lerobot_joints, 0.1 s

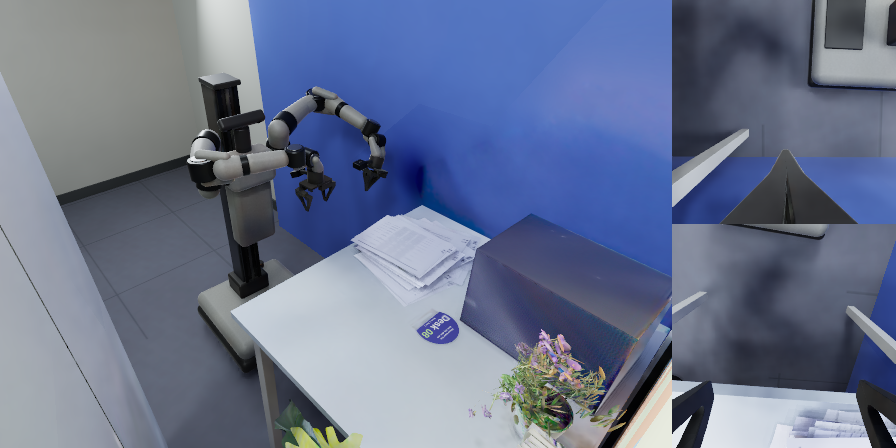R joints -92 27 -63 -105 6 -28 -92, 367 86 133, 1 -1 -100, -14 99 -1, 89. L joints -71 108 -65 -113 30 -8 -79, 340 358 83, 3 -41 -91, -100 -5 -1, 0. Torso joints 360. Base. Camera 1416 -685 933, -64 52 -56, 63 77 0
{"right_j1.pos": -92.2, "right_j2.pos": 27.4, "right_j3.pos": -62.9, "right_j4.pos": -105.4, "right_j5.pos": 5.9, "right_j6.pos": -28.3, "right_j7.pos": -92.3, "right_grip.pos": 99, "left_j1.pos": -70.6, "left_j2.pos": 108.5, "left_j3.pos": -64.9, "left_j4.pos": -112.8, "left_j5.pos": 30.0, "left_j6.pos": -8.4, "left_j7.pos": -78.7, "left_grip.pos": 0, "t1.pos": 360.0, "forward.pos": 0.0, "left.pos": 0.0, "turn_left.pos": 0.0}

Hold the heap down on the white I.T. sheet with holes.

{"right_j1.pos": -92.2, "right_j2.pos": 27.4, "right_j3.pos": -62.8, "right_j4.pos": -105.4, "right_j5.pos": 5.9, "right_j6.pos": -28.3, "right_j7.pos": -92.3, "right_grip.pos": 99, "left_j1.pos": -70.6, "left_j2.pos": 108.5, "left_j3.pos": -64.9, "left_j4.pos": -112.8, "left_j5.pos": 29.9, "left_j6.pos": -8.4, "left_j7.pos": -78.7, "left_grip.pos": 0, "t1.pos": 360.0, "forward.pos": 10.2, "left.pos": 1.7, "turn_left.pos": 0.0}
